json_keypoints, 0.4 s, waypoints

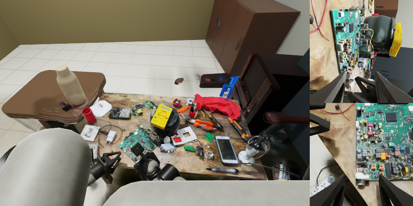R 366 137 35, 48 51 -71, 73 -69 0, 45. L 383 236 58, 71 -66 -25, 19 -17 97, 40. Base. Camera 66 59 746, 69 1 -72, 0 -100 -1
{"right": {"points": [308.7, 76.0, 120.2, 342.8, 159.5, 34.7, 389.7, 115.1, 34.5]}, "left": {"points": [298.1, 315.0, 88.6, 388.3, 230.5, 87.0, 377.2, 240.8, 29.3]}, "base": [0.0, 0.0, 0.000]}

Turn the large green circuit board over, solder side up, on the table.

{"right": {"points": [313.2, 80.0, 114.0, 363.6, 148.1, 28.4, 378.1, 134.3, 28.3]}, "left": {"points": [297.8, 314.9, 88.5, 388.2, 230.4, 87.1, 376.9, 240.8, 28.9]}}
